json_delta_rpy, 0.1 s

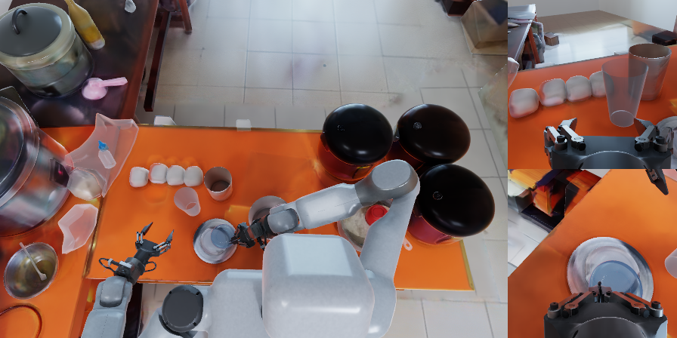R 232 147 68, -11 59 -80, 86 46 22, 4. L 269 401 125, 85 -25 -46, -30 -95 -4, 86. Camera 4 50 1290, 40 1 -92, 3 -100 0

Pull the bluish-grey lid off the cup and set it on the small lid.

{"right": {"grip": 0.00}, "left": {"grip": 0.97}}
